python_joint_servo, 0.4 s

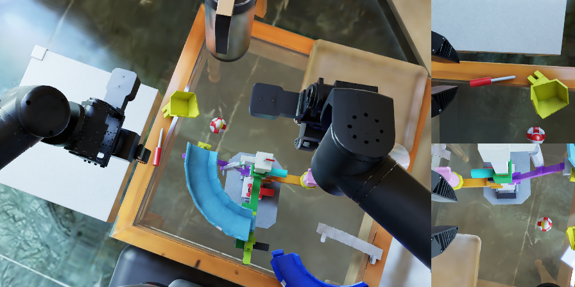R joints -42 -25 74 -90 31 51 72, 407 -84 206, 0 5 -100, 99 15 1, 31. L joints -7 41 -32 -89 89 59 40, 275 228 106, 2 -15 -99, 0 -99 15, 30. Camera 172 16 1086, 18 6 -98, 31 -95 0
right.servo_j([-0.740, -0.439, 1.299, -1.578, 0.535, 0.897, 1.265])
right.gripper.move(0.031)
left.servo_j([-0.121, 0.709, -0.562, -1.551, 1.559, 1.026, 0.707])
left.gripper.move(0.030)

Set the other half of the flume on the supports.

left.servo_j([-0.170, 0.581, -0.559, -1.431, 1.613, 1.004, 0.895])
left.gripper.move(0.031)
